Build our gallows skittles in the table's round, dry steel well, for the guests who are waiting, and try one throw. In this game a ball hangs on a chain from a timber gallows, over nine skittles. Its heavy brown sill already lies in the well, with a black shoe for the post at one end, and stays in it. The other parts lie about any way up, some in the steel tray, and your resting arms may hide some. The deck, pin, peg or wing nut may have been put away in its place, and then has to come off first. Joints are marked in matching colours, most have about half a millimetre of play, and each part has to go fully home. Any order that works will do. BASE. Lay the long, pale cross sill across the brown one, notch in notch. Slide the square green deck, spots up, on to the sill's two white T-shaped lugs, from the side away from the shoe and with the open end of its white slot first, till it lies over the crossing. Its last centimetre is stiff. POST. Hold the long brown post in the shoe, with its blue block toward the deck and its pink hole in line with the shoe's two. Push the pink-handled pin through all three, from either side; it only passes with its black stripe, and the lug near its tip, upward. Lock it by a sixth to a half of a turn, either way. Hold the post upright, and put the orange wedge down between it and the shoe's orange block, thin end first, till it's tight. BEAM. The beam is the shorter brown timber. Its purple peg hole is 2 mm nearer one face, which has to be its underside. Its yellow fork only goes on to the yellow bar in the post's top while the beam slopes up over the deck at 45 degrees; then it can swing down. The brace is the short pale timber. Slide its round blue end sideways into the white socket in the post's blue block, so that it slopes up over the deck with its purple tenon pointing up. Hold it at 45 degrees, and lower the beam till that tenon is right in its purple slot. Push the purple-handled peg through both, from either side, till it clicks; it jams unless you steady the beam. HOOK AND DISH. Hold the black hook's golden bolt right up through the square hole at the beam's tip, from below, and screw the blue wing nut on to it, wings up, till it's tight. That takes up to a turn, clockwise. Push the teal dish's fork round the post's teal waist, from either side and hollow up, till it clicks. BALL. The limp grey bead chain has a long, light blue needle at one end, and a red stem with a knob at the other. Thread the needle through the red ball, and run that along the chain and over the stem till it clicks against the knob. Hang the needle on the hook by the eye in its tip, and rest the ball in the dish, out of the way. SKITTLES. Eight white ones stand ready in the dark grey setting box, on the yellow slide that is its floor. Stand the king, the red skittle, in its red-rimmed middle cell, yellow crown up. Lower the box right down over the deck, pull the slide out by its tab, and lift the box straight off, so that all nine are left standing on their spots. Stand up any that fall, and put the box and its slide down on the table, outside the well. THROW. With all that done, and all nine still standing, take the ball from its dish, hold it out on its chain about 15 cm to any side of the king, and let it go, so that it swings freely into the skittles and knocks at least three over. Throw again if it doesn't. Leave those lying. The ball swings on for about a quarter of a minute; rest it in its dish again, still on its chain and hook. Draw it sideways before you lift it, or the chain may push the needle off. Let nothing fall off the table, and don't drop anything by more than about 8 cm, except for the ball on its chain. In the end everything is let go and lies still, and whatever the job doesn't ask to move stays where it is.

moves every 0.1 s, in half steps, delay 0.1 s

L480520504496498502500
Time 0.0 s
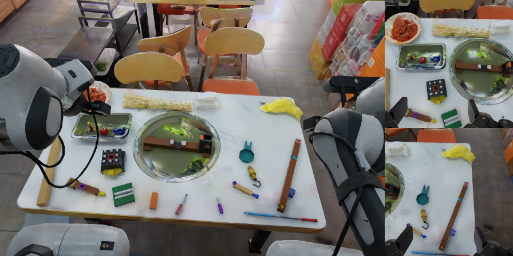C551 R592642359504588547600499493089e563598210 L425640372503587549600502491089e427598221

L457542511492496503500
L439558515488494505500
L424568522487492507500
L420570526485494509500
L422568526485494509500
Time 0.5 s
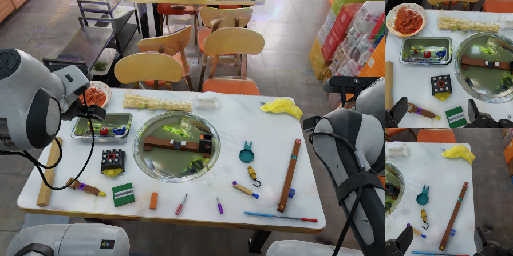C551 R592642359504588547600499493089e563598210 L416649374500590543600502496089e428593226

L422568526485496507500
L420568526485496507500
L420564526485496507500
L420564526486496505466
L418562526486498505466
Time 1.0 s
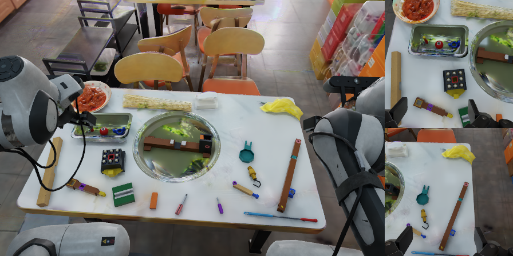C551 R592642359504588547600499493089e563598210 L404663377496594535600504500088e429584237

L418560528486498505468
L416560527486498505484
L415560529486498505500
L415560529486498505500
L415562529484498503500
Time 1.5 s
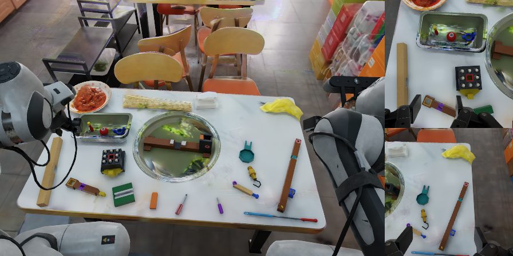C551 R592642359504588547600499493089e563598210 L391675380495596527600504503055e427577253

L413564529484498503500
L415564529484498501500
L417564532486498499500
L419566532486498497500
L425564534488498497500
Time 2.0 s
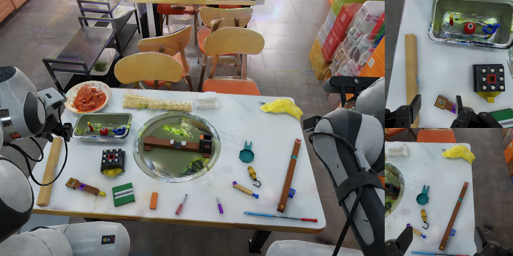C551 R592642359504588547600499493089e563598210 L377687382495598517600504506055e424572272

L427564536488498495500
L429566539488498495500
L429566539489498493500
L425566538489498493500
L423568538489498493500
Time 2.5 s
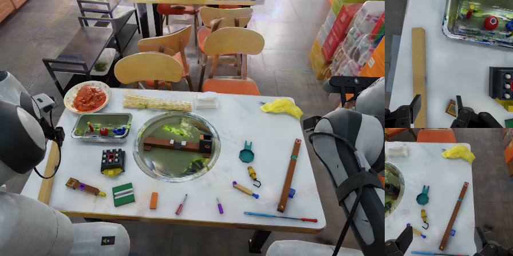C551 R592642359504588547600499493089e563598210 L365700385499600510600500509055e420573293

L423568536488498495500
L427568532489498493500
L434562527489498493500
L440554523489498491500
L448544520491498491500
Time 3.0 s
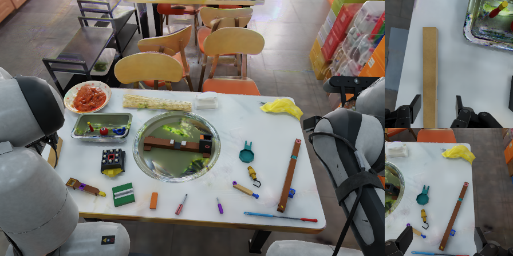C551 R592642359504588547600499493089e563598210 L353712389502600503599497512055e418578313

L467526517494500494500
L481524517
L493520513
L499520512502502494500
L497520510
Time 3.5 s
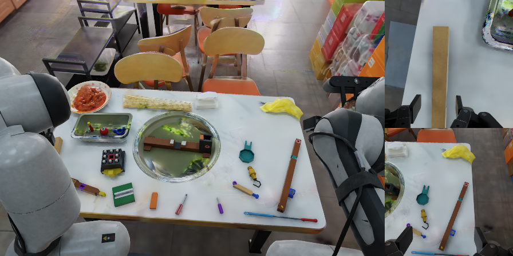C551 R592642359504588547600499493089e563598210 L349718390504600500599496513055e415583322

L495518510
L493518511
L493520513
L493518513
L493512511
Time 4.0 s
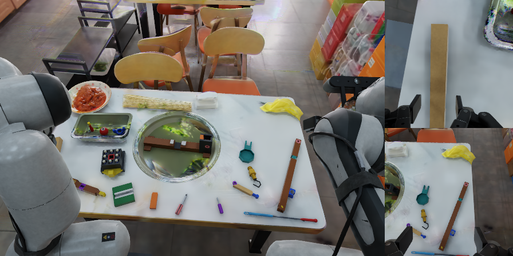C551 R592642359504588547600499493089e563598210 L349721390505600500599495514055e415584323

L493506511
L493502511
L495500512
L495500512
L495500510
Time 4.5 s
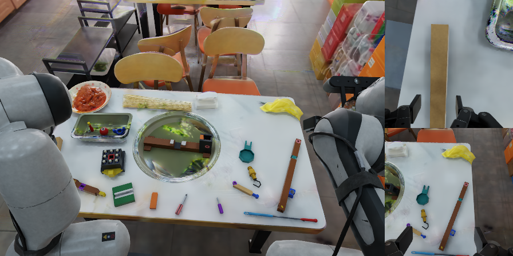C551 R592642359504588547600499493089e563598210 L348722391505600501599495513055e414585325

L496500506
L498502504
hold
hold
hold
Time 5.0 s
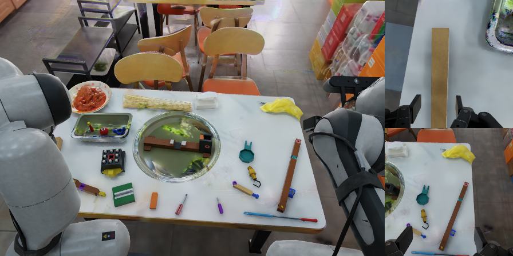C551 R592642359504588547600499493089e563598210 L348722392506600501599494512055e414586325

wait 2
L500518498
L500536498500498500500
L500552498
L500556496
L500552496
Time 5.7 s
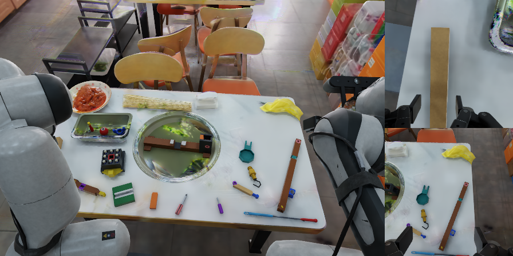C551 R592642359504588547600499493089e563598210 L348728392506600502599494513055e413588328

L500540498
L498524500
L498516500
L498514502
L500514500
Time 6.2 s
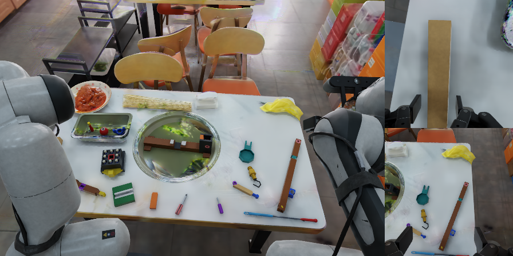C551 R592642359504588547600499493089e563598210 L348734391506600501599494513055e412591331

L500518500
L500520500
L500514500
L500508502
hold
